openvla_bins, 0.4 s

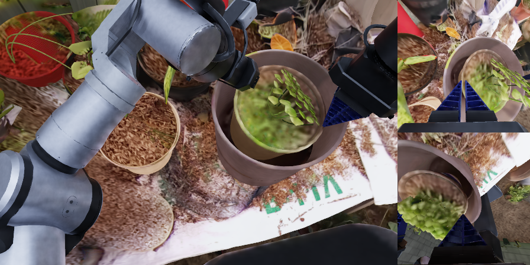R 236 -20 596, -31 49 82, 78 62 -7, 0. L 88 -105 647, 47 5 88, 78 44 -45, 10. Camera 807, 0 -41 -91

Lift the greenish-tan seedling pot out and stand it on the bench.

128 128 128 128 128 128 35 128 129 130 128 127 128 0
